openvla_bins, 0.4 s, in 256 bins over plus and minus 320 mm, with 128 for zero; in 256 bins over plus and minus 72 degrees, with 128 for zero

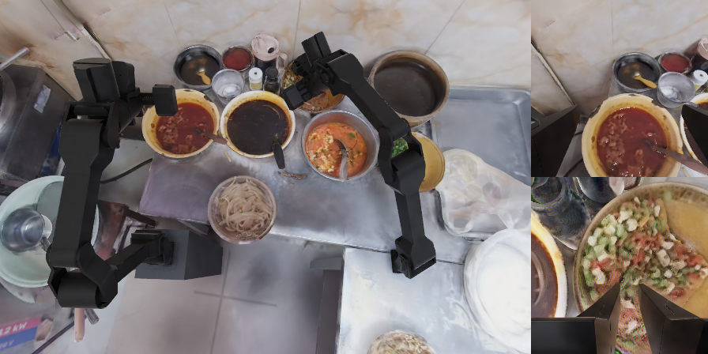R 123 -266 902, -19 -12 97, 84 -53 11, 15. L -280 -202 682, 3 -57 82, 100 3 -2, 86. Camera 883, 1 -29 -96

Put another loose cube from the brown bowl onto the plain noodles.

147 116 133 131 131 137 45 128 128 128 128 128 128 255
